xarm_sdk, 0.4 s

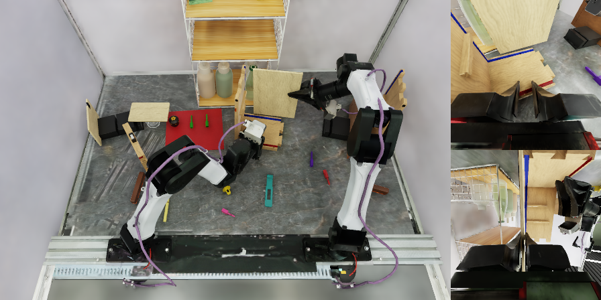R 479 -194 168, 18 77 -61, -98 20 -4, 6. L 385 -86 35, 84 -51 -19, -52 -85 2, 26. Camera -189 12 955, 50 2 -87, 0 -100 -3
right.set_servo_cartesian([479.4, -193.7, 168.0, -176.2, 52.3, -98.5])
right.set_gripper_position(61)
left.set_servo_cartesian([385.5, -85.6, 35.4, 174.2, -78.9, -25.6])
left.set_gripper_position(260)

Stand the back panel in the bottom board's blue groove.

right.set_servo_cartesian([479.4, -180.9, 161.9, -180.4, 55.9, -101.1])
right.set_gripper_position(0)
left.set_servo_cartesian([383.5, -82.1, 25.6, 177.6, -77.0, -28.7])
left.set_gripper_position(263)
